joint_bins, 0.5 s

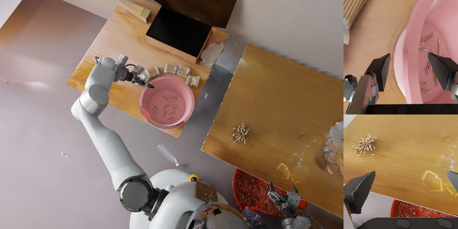R joints -120 72 73 135 24 -29 -34, 291 -338 196, 77 21 -60, 27 -96 0, 98. L joints 152 32 -61 -47 -108 21 62, 491 469 82, 25 -63 -74, -22 -78 59, 56. Camera 109 138 1314, 22 11 -97, 44 -90 -1

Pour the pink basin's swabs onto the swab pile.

128 128 128 128 128 128 128 255 131 129 127 126 125 126 124 40
